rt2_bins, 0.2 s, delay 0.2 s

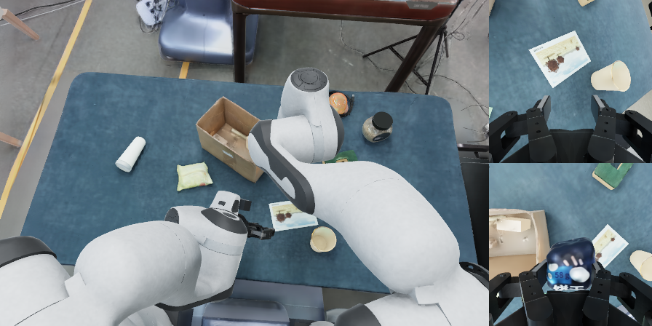R 478 -97 231, -1 0 -100, -58 -82 0, 47. L 291 -49 119, 20 -62 -76, -31 -77 55, 50. Camera 66 -10 1087, 40 3 -92, 10 -100 1

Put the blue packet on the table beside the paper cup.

0 119 111 126 127 129 126 231 129 132 128 128 141 140 105
